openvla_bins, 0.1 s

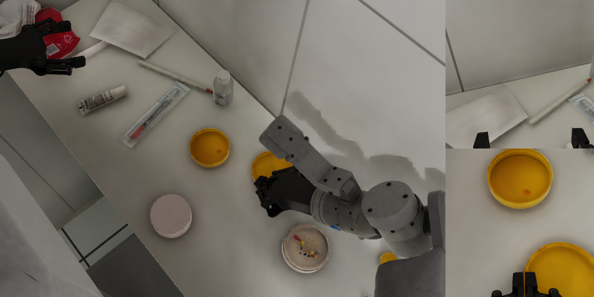R 62 56 725, -55 -11 83, 63 -70 33, 2. L -250 -173 741, 88 -26 41, 42 82 -39, 72. Camera 699, 0 -43 -90

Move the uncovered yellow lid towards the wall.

128 128 128 128 128 128 0 128 128 128 128 128 128 255
